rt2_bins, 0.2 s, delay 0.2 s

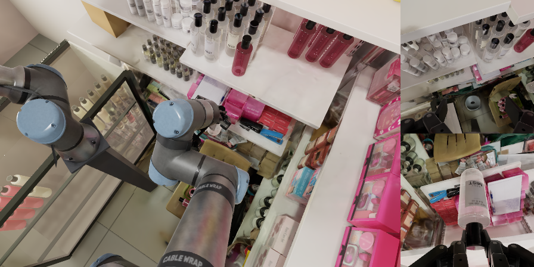R 445 21 33, 61 10 -79, -11 99 4, 28. L 371 365 302, 46 0 -89, 1 -100 1, 88. Camera 189 -182 645, 23 28 -93, 77 -64 0

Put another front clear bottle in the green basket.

0 132 124 91 127 131 110 255 128 128 128 128 128 128 0
